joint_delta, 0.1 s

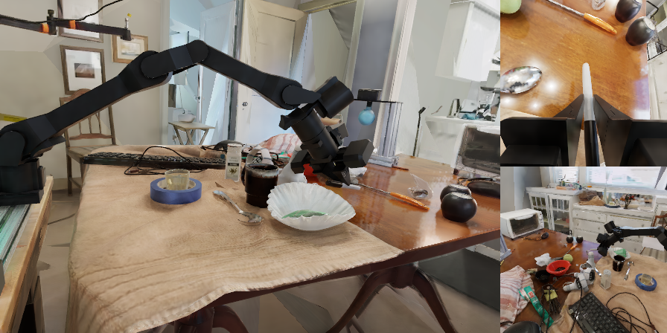R joints -19 148 128 -28 -6 -35, 625 -193 70, 67 -11 -74, 20 -93 31, 9. Camera 124 -673 241, 46 86 -23, 89 -46 8

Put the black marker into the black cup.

R524414488330587363493
